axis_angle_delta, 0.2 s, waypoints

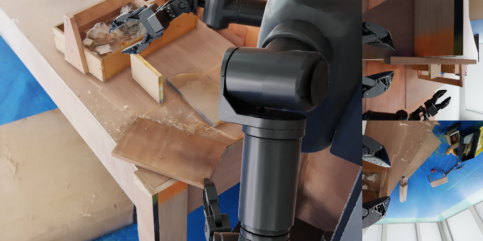R 618 -130 217, 72 38 -58, 63 -2 78, 61. L 196 53 10, 67 -74 0, 0 0 100, 43. Camera -168 754 1037, 38 -60 -70, -84 -54 0

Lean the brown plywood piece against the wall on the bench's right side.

right position: 0.0 0.0 0.0; rotation: 0.47 0.14 -0.87 0.1; gripper: 6.0
left position: 0.4 -0.1 0.0; rotation: 0.03 -0.17 -0.99 0.7; gripper: 4.4
